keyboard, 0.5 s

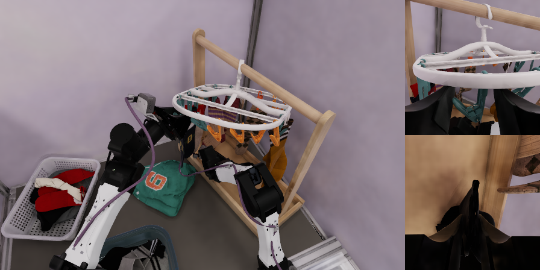R 115 954 678, 31 62 72, 46 -76 45, 17. L -57 514 549, 66 -29 70, 67 -21 -71, 50. Camera 1013, -1 74 67, 100 1 0

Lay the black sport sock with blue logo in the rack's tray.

R> a2 f6 w2 k2 q1 l1 x17
